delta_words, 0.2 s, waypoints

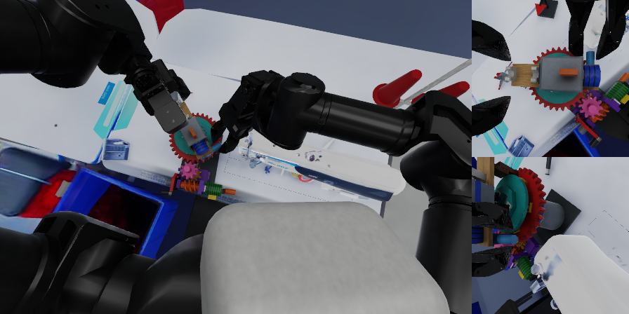R -52 648 170, -41 87 -26, 53 -1 -85, 26. L -172 578 265, 0 100 10, -85 5 -52, 58. Camera 863, 0 98 20, 100 0 0

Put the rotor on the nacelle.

R tipaway 0 open 1 L left 4 up 5 away 3 ccw 1 open 1
